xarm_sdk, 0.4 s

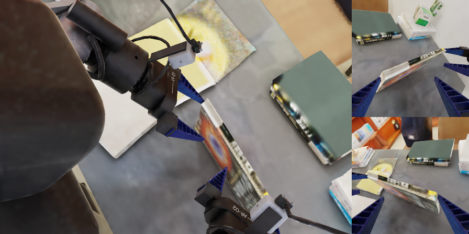R 319 -147 180, 67 53 -52, 42 -85 -33, 103. L 314 12 180, 53 -68 -51, -48 -74 48, 103. Camera 142 -196 975, 16 28 -95, 87 -50 0
right.set_servo_cartesian([319.1, -147.0, 180.4, -147.9, -52.0, 0.1])
right.set_gripper_position(850)
left.set_servo_cartesian([314.4, 12.0, 179.8, 137.0, -45.6, 0.5])
left.set_gripper_position(850)

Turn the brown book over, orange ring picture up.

right.set_servo_cartesian([336.5, -142.5, 190.1, -147.5, -37.5, 1.8])
left.set_servo_cartesian([330.2, -2.6, 193.9, 135.2, -31.2, 2.0])
